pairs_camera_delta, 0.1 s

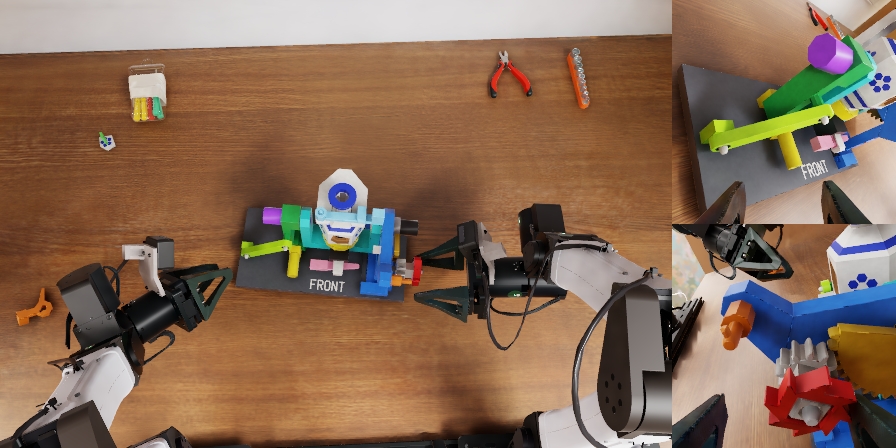R 125 78 807, -99 3 17, 8 -79 60, 60. L -175 74 833, 71 -45 53, 63 10 -77, 38. Camera 906, 1 -36 -93

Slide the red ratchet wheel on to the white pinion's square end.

R: position x=+5 y=-11 z=-2 rotation rx=+5.8 ry=-0.1 rz=+0.1 grip=+1 | L: position x=+0 y=+0 z=+0 rotation rx=+0.1 ry=+0.0 rz=+0.0 grip=+1
